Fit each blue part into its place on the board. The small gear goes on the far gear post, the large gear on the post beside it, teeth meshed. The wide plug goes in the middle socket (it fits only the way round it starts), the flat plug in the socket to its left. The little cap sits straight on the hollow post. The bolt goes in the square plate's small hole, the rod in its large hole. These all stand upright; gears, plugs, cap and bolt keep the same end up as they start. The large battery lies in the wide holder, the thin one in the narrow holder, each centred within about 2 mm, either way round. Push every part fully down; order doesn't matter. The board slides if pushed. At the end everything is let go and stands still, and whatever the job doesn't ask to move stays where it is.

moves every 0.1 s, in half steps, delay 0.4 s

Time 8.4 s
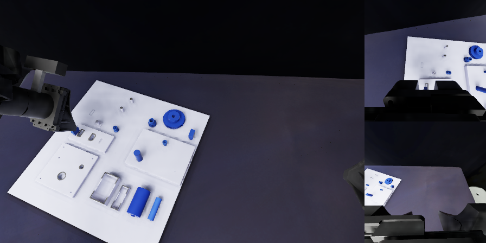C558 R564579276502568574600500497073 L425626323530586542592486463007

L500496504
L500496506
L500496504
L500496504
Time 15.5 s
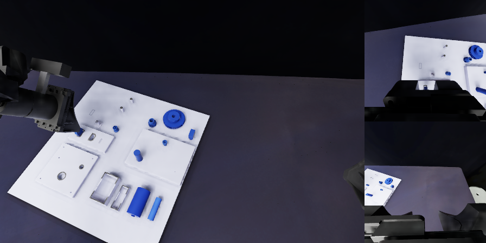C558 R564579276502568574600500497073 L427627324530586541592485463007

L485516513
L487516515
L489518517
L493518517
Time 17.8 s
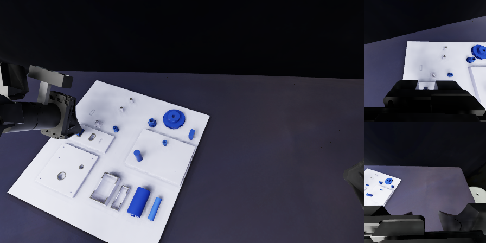C558 R564579276502568574600500497073 L427629324526579556592497461007

hold
hold
hold
L500506500498500502493
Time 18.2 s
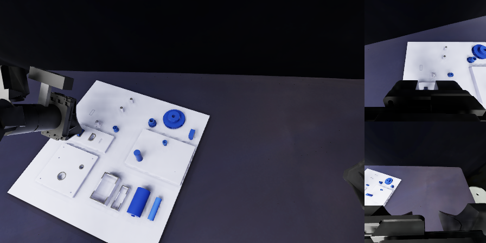C558 R564579276502568574600500497073 L427629324525578557592498461007

L500512498496498504493
L500514498
L500520498
L500524498
L500528498
L500526498
L500528498
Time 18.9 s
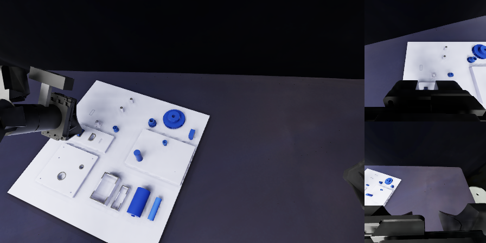C558 R564579276502568574600500497073 L427629324525578557592499461007

L500520498
L500514498
L500510498
L500510498
L498512498
L500512498
L500510498
L500512498
L500512498
L500510498
L500512498
L500506500
L500500500500500500493
L500500500500500500519
L500500500500500500519
L500500500500500500518
L501492508
L501492508
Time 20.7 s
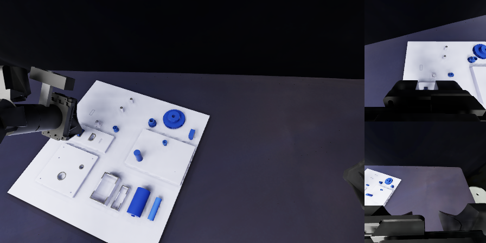C558 R564579276502568574600500497073 L427630324524579557592499462007

L501492508
L501468510510500501500
L499442514514500503500
L499420516520500504500
L499398518527500506500
L528392518518492505500
L556396518510482505500
L596420516494470502500
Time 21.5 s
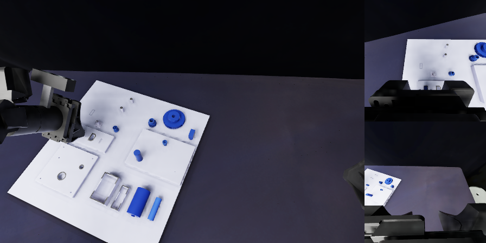C558 R564579276502568574600500497073 L427631323523580555593499462026

L619436512482460499500
L603462508478456500500
L576500498472454498500
L533534483472464500500
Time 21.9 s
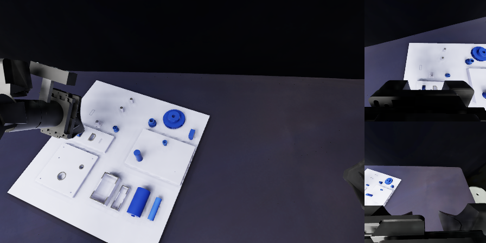C558 R564579276502568574600500497073 L433624323517581556594503467026

L503540482476472500500
L491520489488482501500
L497496506498490500500
L500476520508494497500
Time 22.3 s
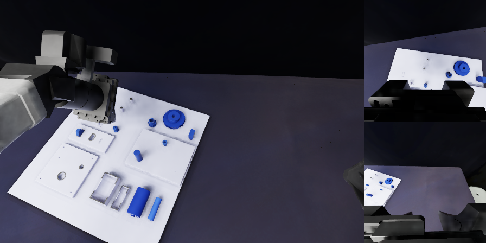C558 R564579276502568574600500497073 L452622325509587548598500481026

L502470524512496497500
L502470524512496497500
L502470524512498497500
L502470524512498497500
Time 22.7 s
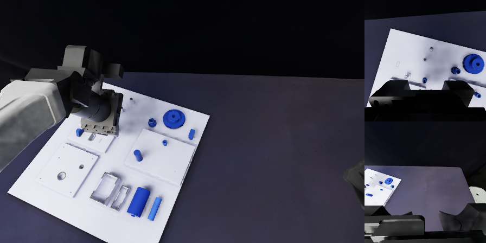C558 R564579276502568574600500497073 L450629321504592538599501487026

L502470524512498497500
L504472522512498497500
L503478518510498497500
L501482514508500497500
L501484512506500498500
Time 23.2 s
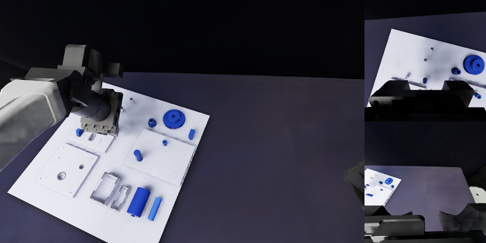C558 R564579276502568574600500497073 L450628321504592539599501488026

L501484510
L500488506
L498494500
L498496498
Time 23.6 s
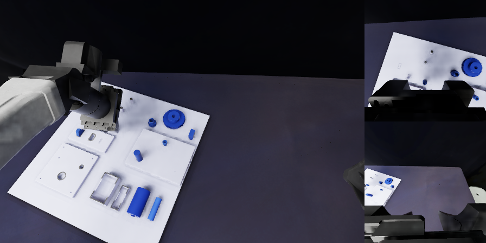C558 R564579276502568574600500497073 L450627323504591541599500488026

L498496498
L500496498
hold
L500496498
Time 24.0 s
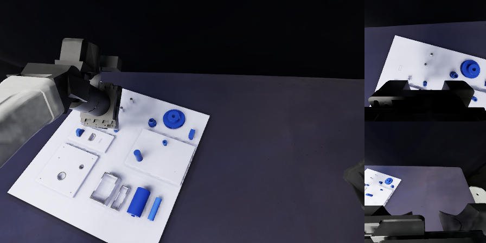C558 R564579276502568574600500497073 L450626324505590542599500488026

hold
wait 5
L500504498
L500504498
L500510506502500500500
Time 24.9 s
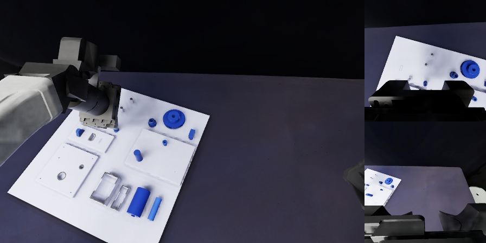C558 R564579276502568574600500497073 L450625324505590543599500489026

L501516514
L501516514
L501522516
L499530518502500500500
L500534520
L501536518
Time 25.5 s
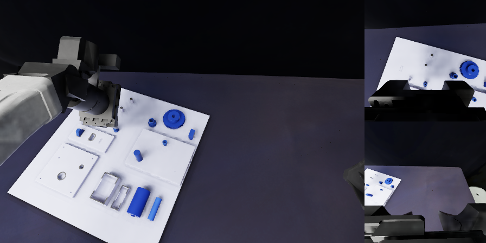C558 R564579276502568574600500497073 L450625325505590544599500489026

L501544510
L500552506494500500500
L500558502490500501500
L500562498488500501500
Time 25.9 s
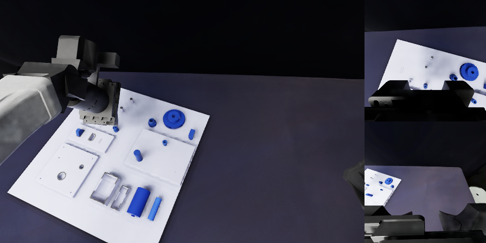C558 R564579276502568574600500497073 L450624326505589546599500489026

L500558496488500501500
L500548498490500501500
L502540500492500501500
L500540500492500501500
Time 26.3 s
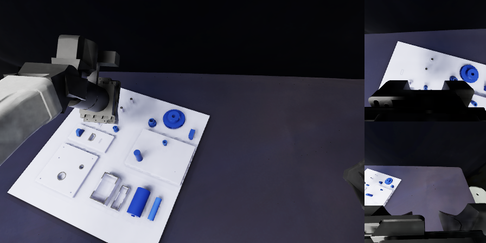C558 R564579276502568574600500497073 L450625327505588547599500489026

L500540500492500501500
L500536498494500500500
L500522498
L500506500
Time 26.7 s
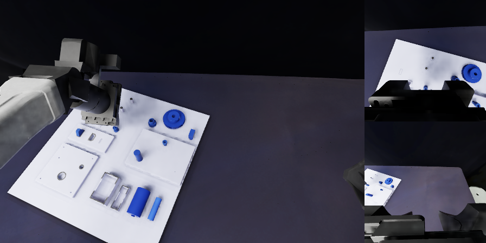C558 R564579276502568574600500497073 L450627327505589546599500489026

L500498502
hold
hold
hold
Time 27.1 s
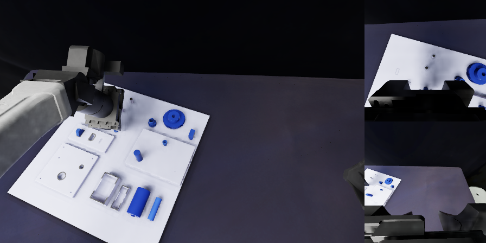C558 R564579276502568574600500497073 L450632327505590543599500489026

hold
hold
hold
L500500496498500500482
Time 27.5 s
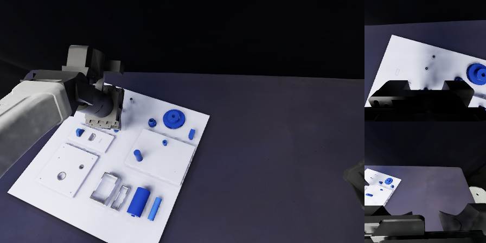C558 R564579276502568574600500497073 L450631327505590543599500489026

L500500496498500500482
L500500498498500500494
hold
hold
hold
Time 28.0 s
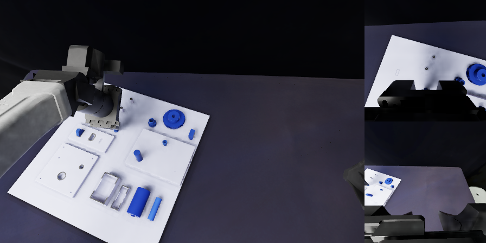C558 R564579276502568574600500497073 L450632327505590544599500489012

L500470502506500500490
L500442506512500499490
L501412510520500498490
L501382514528500498490
L468390521528492498490
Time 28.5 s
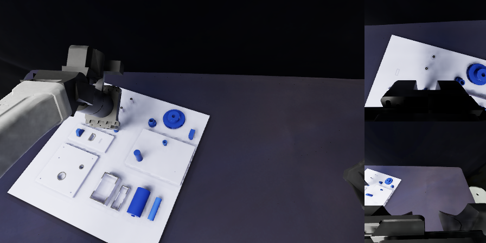C558 R564579276502568574600500497073 L450632327505590543599500489010

L432418528526484500490
L416474525514482501490
L417518519504482502490
L453536510498490502490
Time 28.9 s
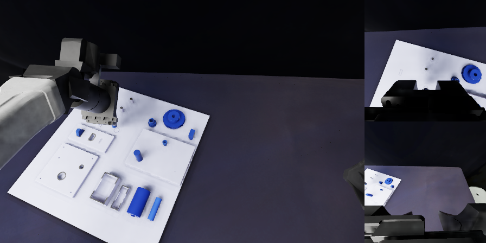C558 R564579276502568574600500497073 L450621328506586550599500489010

L486548505494496500490
L506550503492502501490
L510542501494502500490
L510526503
